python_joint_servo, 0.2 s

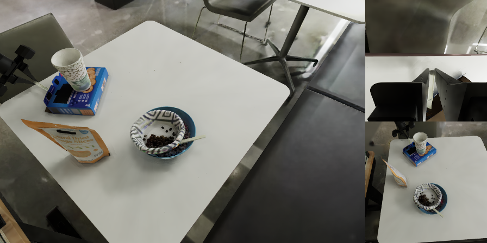R joints 58 139 112 -58 22 -40, 314 373 28, 37 -13 -92, 93 14 35, 7. Camera 236 -405 572, 44 37 -82, 64 -77 0
arm.servo_j([1.009, 2.421, 1.948, -1.010, 0.391, -0.693])
arm.gripper.move(0.007)

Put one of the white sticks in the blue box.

arm.servo_j([0.957, 2.364, 1.840, -0.927, 0.396, -0.753])
arm.gripper.move(0.000)
